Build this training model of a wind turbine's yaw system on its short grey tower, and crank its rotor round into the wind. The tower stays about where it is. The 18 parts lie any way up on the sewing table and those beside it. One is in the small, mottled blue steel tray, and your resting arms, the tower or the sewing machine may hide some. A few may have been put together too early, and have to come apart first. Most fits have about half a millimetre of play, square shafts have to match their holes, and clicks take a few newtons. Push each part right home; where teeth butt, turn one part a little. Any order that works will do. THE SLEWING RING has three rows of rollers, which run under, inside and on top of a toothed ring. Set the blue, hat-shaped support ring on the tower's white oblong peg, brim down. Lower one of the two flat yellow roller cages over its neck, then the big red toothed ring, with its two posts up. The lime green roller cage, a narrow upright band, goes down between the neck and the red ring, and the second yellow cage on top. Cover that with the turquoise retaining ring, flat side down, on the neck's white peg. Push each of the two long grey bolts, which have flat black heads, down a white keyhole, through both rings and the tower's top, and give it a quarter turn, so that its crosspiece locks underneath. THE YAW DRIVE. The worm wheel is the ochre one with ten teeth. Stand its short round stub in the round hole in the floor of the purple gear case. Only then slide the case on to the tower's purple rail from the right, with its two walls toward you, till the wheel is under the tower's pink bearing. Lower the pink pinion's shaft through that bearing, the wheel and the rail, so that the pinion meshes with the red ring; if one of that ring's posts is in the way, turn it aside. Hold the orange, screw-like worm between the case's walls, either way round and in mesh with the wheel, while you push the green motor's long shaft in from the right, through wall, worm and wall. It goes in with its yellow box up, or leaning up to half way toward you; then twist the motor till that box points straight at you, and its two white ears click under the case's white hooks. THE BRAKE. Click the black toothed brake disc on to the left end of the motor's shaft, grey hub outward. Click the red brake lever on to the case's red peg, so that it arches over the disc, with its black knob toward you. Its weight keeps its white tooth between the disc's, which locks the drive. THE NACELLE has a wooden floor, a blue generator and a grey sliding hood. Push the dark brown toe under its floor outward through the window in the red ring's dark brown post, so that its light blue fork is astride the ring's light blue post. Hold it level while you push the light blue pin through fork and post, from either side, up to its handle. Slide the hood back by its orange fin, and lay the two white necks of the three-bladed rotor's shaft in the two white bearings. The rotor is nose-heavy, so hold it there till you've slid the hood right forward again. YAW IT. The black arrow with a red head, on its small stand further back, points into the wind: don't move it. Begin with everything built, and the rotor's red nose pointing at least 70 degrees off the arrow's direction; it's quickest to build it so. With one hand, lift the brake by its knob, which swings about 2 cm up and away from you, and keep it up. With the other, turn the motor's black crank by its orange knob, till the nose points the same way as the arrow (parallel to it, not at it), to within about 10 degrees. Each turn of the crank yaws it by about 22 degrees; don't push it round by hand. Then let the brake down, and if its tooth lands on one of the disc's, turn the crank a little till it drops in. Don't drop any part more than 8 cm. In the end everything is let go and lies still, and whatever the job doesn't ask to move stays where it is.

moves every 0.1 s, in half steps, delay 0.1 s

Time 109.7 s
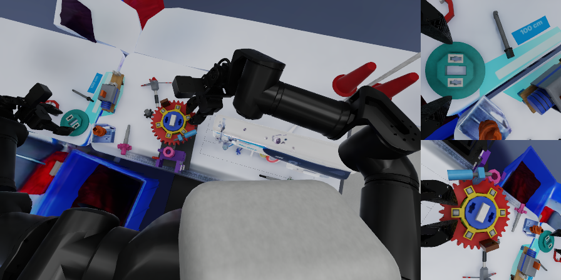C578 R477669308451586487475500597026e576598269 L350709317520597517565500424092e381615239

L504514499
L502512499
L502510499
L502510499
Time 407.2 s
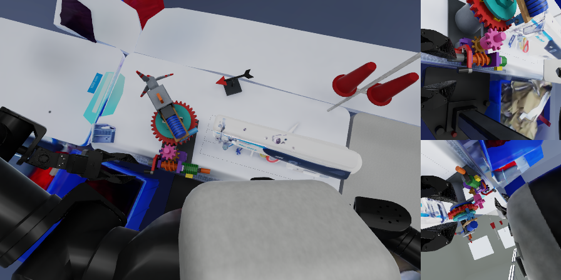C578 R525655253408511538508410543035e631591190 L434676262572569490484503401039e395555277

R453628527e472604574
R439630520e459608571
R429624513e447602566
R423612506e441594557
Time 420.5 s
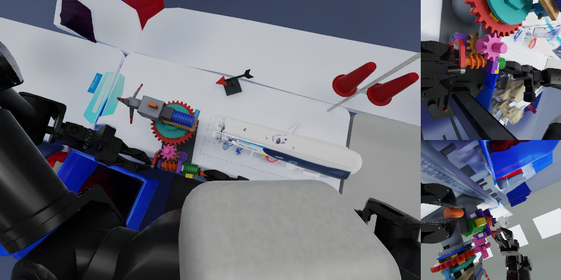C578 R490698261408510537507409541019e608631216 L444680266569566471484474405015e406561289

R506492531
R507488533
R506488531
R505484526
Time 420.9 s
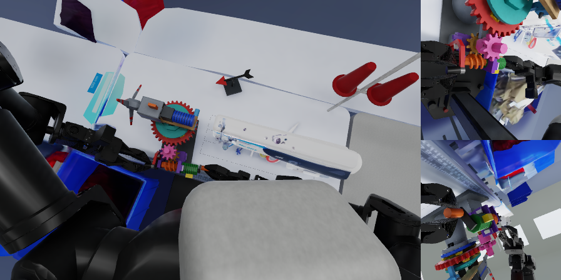C578 R491697266408510537507409541019e608630218 L444680266569566471484474405015e406561289

R504478522
R504472522
R503474520
R501472512
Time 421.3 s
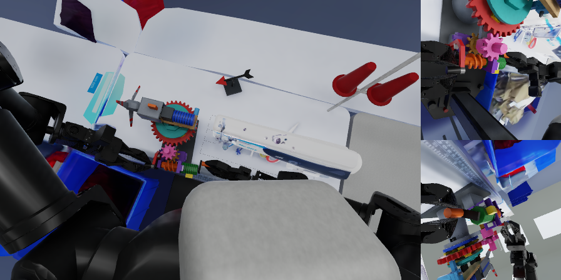C578 R492693270408511537506409541019e609629219 L444680266569566471484474405015e406561289

R502468506
R501464502
R500468500
R498472492
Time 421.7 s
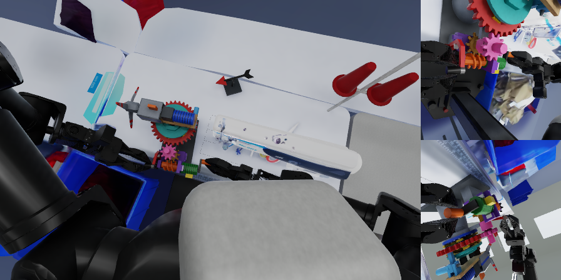C578 R492688271408511538506409541019e612627219 L444680266569566471484474405015e406561289

R498474486
R497472482
R497476482
R496484478
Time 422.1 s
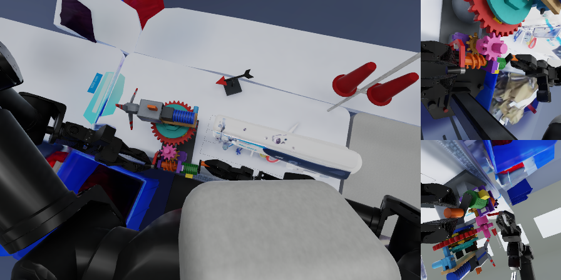C578 R491683269408510538507409541019e614625216 L444680266569566471484474405015e406561289

R497488474
R496490468
R496492470
R496500470
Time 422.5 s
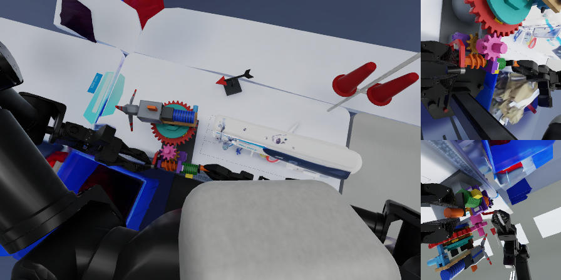C578 R491681264408510538507409541019e615624214 L444680266569566471484474405015e406561289

R496506470
R495510466
R496512470
R497518474
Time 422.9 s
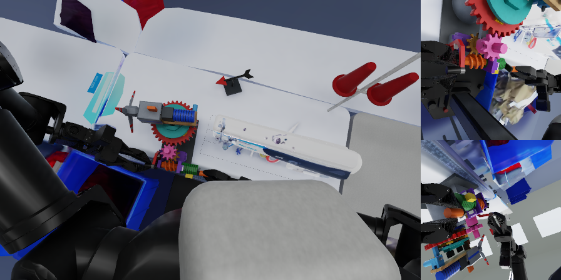C578 R490682259408510538507409540019e615624212 L444680266569566471484474405015e406561289

R496524476
R498530476
R497528482
R500530492
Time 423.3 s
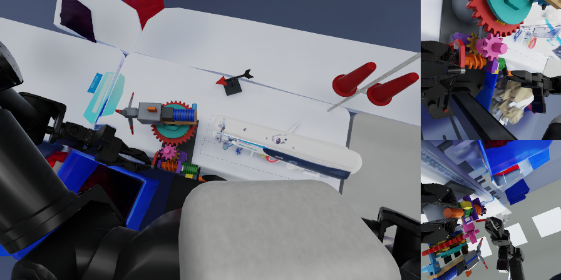C578 R489685255408509538508409541019e614626211 L444680266569566471484474405015e406561289

R501532498
R502536499
R502530501
R503526510
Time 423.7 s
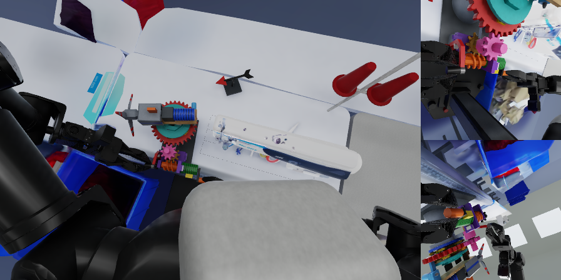C578 R489691254408510538507409541019e612628212 L444680266569566471484474405015e406561289

R504526515
R506528521
R505524519
R504516524
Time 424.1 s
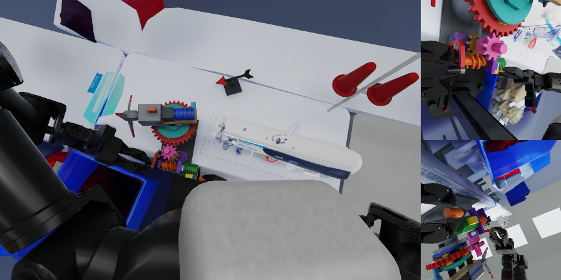C578 R489696257408510537507409541019e610630214 L444680266569566471484474405015e406561289

R505512528
R507510533
R506508530
R506500530
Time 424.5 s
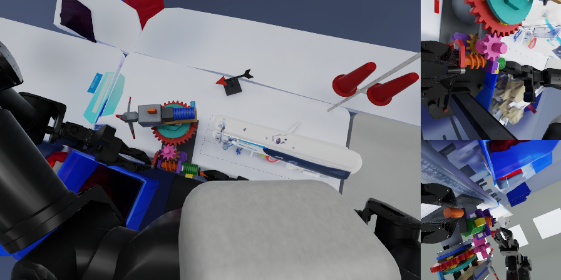C578 R490698261408510537507409541019e608631216 L444680266569566471484474405015e406561289

R506494531
R507490535
R506490531
R505484526
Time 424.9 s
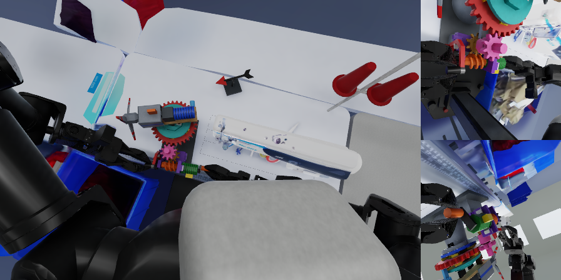C578 R491697266408510537507409541019e608630218 L444680266569566471484474405015e406561289

R504478522
R504472524
R503474520
R501472512
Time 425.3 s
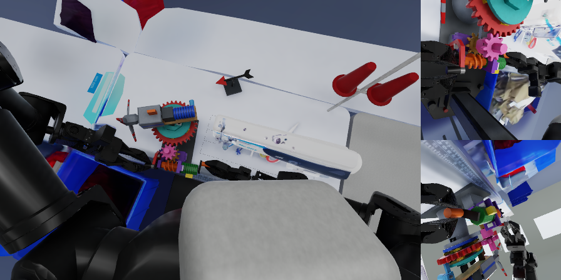C578 R492694270408511537506409541019e609629219 L444680266569566471484474405015e406561289

R502468506
R501466504
R501468502
R498474494
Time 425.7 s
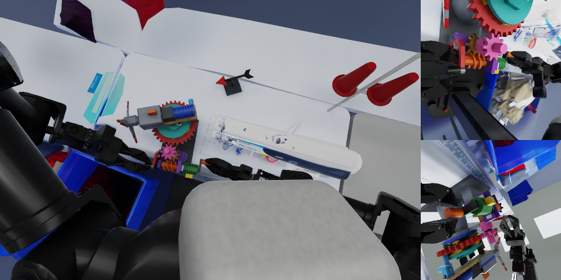C578 R492688271408511538506409541019e611627219 L444680266569566471484474405015e406561289

R499478490
R499482490
R499484490
R499486490
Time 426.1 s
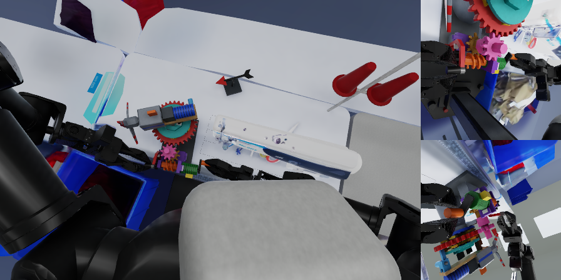C578 R492685269408510538507409541019e613625217 L444680266569566471484474405015e406561289

R499486490
R498490492
R500492492
R499494490
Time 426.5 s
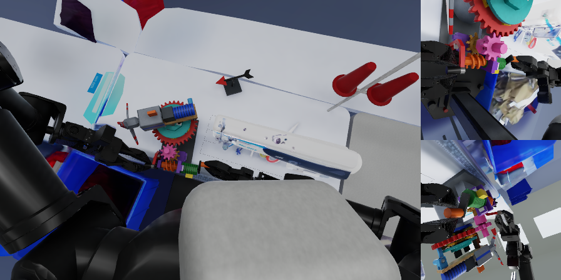C578 R491683268408510538507409541019e614624216 L444680266569566471484474405015e406561289

R499496488
R499496490
R499496490
R499498490
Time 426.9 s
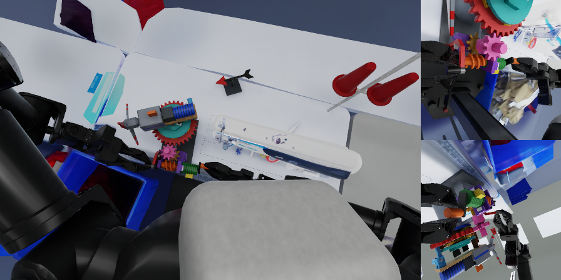C578 R491682267408510538507409541019e615624215 L444680266569566471484474405015e406561289

R499498488
R499498488
R499498488
R499498488
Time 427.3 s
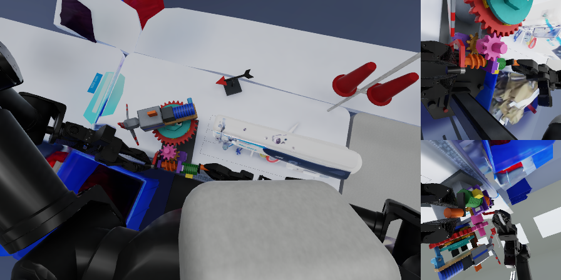C578 R491681265408510538507409541019e615624214 L444680266569566471484474405015e406561289

R498498486
R498498486
R499498488
R499500490
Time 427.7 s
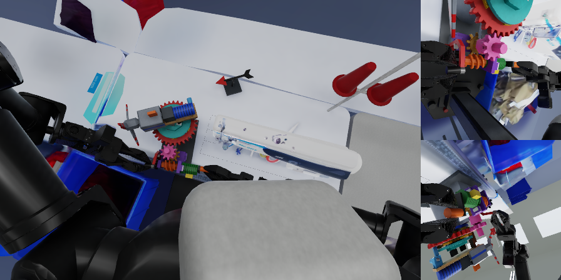C578 R491681264408510538507409541019e615624214 L444680266569566471484474405015e406561289

R498500494
R498500494
R498500494
R499500496
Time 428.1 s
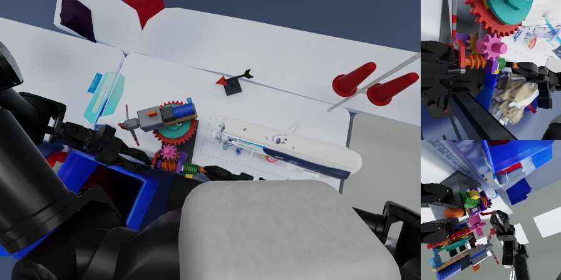C578 R491681263408510538507409541019e616624213 L444680266569566471484474405015e406561289

hold
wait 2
L498504494508500500490
L497506490516500498490
L499506490518498497490
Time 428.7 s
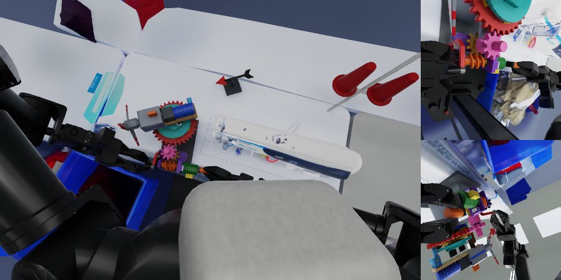C578 R491681263408510538507409541019e616624213 L444680265569567473484478404015e405561288

L498504494510498499490
L499504496508500500490
L498504494510500499490
L498506492512498499490
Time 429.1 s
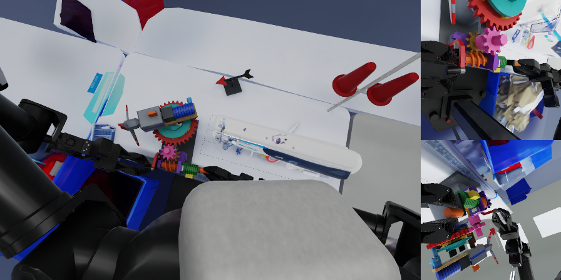C578 R491681263408510538507409541019e616624213 L443681264570568479483487402015e401560285

L498506492514498496490
L498504494510500497490
L499502498504500499514
L500500500501500502514
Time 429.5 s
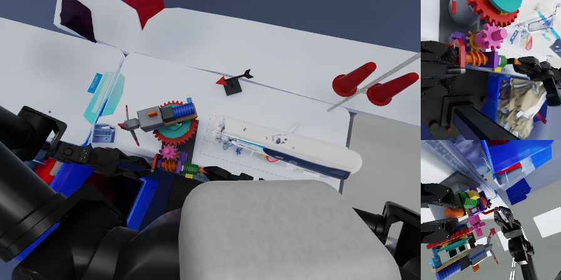C578 R491681263408510538507409541019e616624213 L443682263571569484484494401015e397560281

L500500500500500500511
L499498498500500500505
hold
hold
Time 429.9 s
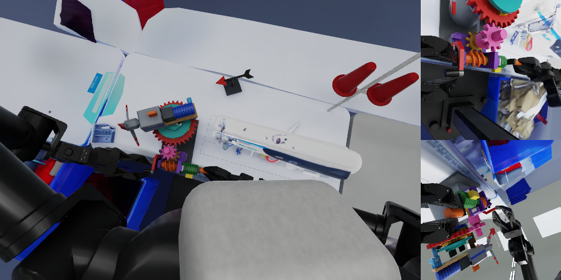C578 R491681263408510538507409541019e616624213 L443682263571569485484495401027e397560281

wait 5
R501500498
R501500496
R499500496500500500514
R499500498500500500514
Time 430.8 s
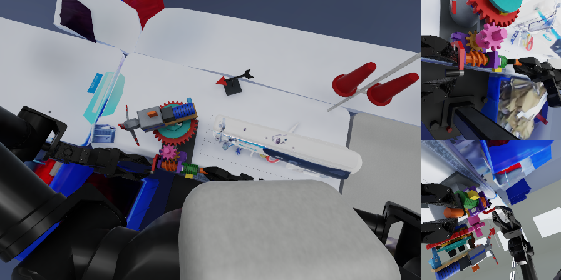C578 R490681262408510538507409541019e616624213 L443682263571569485484494401027e397560281

R500500500500500500512
R502500501500502500505
hold
hold
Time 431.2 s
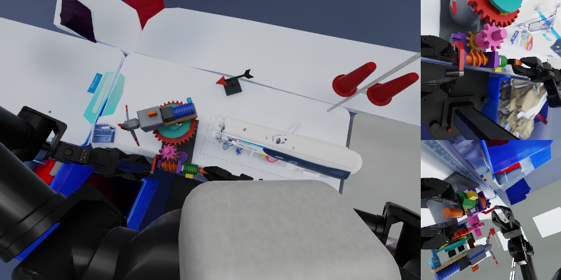C578 R490681262408510538507409541031e616624213 L443682263571569485484494401027e397559281

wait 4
R509500495 L492492502
R519498493 L486486502
R522498490 L481484505
R520498490 L483486505
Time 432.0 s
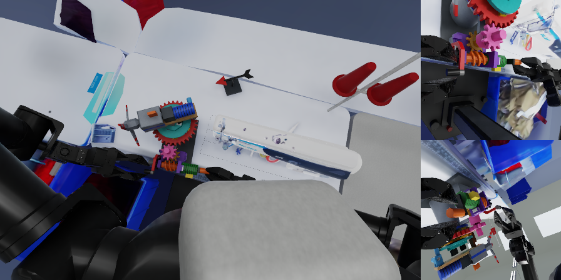C578 R493681261408510539507409541031e617622212 L442680263571569485484494401027e398558281

R516498492 L483488505
R515498494 L486488504
R511498495 L488492503
R511498495 L490492503
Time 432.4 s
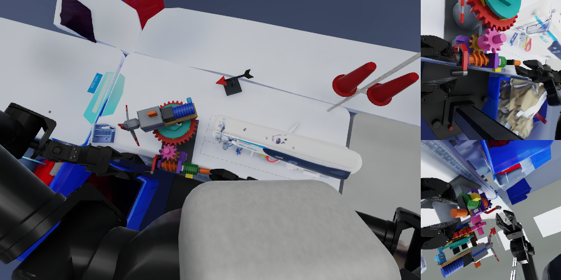C578 R496680260408510539507409541031e619620210 L439678263571569485484494401027e398557281

R511498493 L488492503
R511498495 L488492503
R509498495 L490494503
R509498495 L492494502
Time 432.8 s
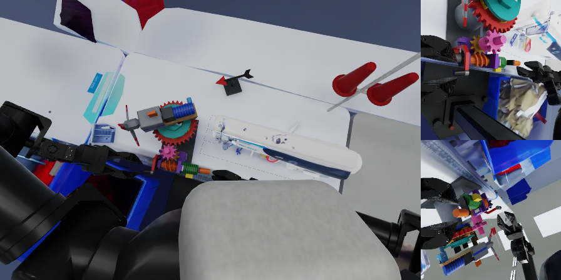C578 R499680259408510539507409541031e620619209 L437676264571569485484494401027e398556280

R507498496 L492494502
R507498496 L492494502
R507498496 L494494502
R507498496 L494494500
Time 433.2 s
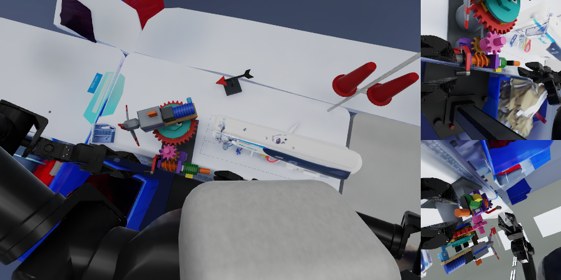C578 R500680258408510539507409541031e621618208 L436675264571569485484494401027e398555280

R507498496 L494494500
R505498497 L492496502
R505500497 L493496504
R507498496 L492494502
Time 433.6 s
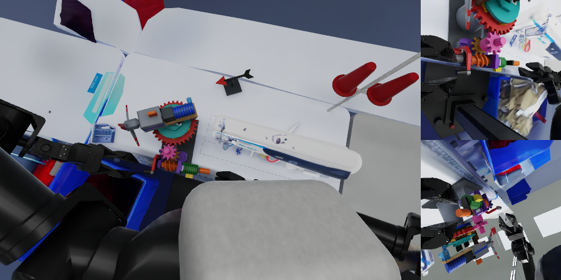C578 R501680258408510539507409541031e621617207 L435674264571569485484494401027e398554280

R507498496 L494494502
R508498498 L494494502
R505498497 L494496502
L496498501
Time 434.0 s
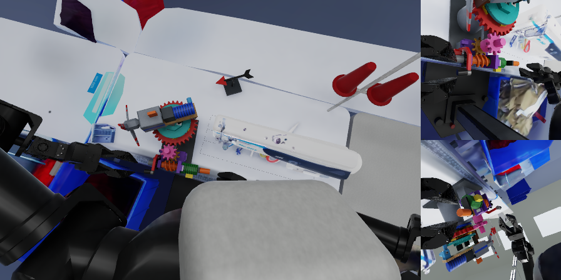C578 R503680257408510539507409541031e622616207 L434673265571569485484494401027e398554280

hold
hold
hold
hold
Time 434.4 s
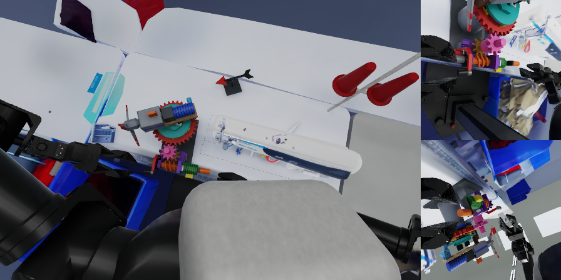C578 R503680257408510539507409541031e622616207 L434673265571569485484495401027e398554280

hold
hold
hold
hold
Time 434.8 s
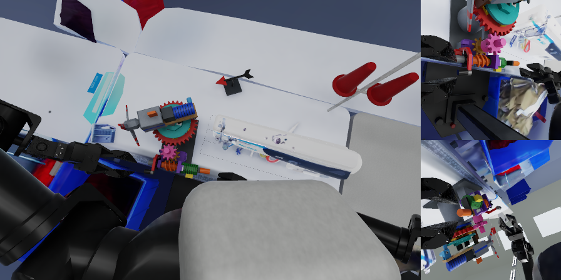C578 R503680257408510538507409541031e622616207 L434673265571569485484494401027e398554280

hold
hold
hold
hold
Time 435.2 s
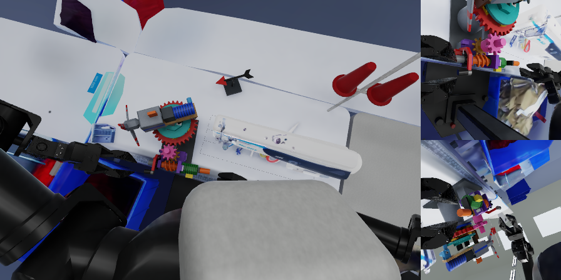C578 R503679257408510538507409541031e622616207 L434673265571569485484494401027e398554280

done
